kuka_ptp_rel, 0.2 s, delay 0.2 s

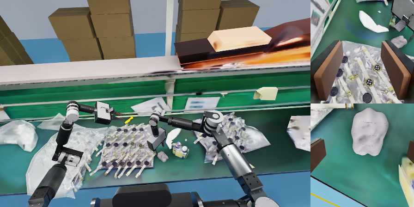R joints 0 101 -4 -55 97 96 21, 451 -84 102, -13 -12 -98, 70 -71 -1, 74. L joints -150 -82 120 -100 -70 93 13, 578 162 352, 16 -76 -63, -98 -20 0, 34. Camera -58 -39 1146, 68 -3 -73, -7 -100 -2

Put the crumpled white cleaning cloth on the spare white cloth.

R: PTP_REL {A1 -5.37, A2 -2.14, A3 -3.02, A4 -2.41, A5 -2.21, A6 -5.41, A7 7.38}
R: GRIP(73.6)
L: GRIP(34.0)
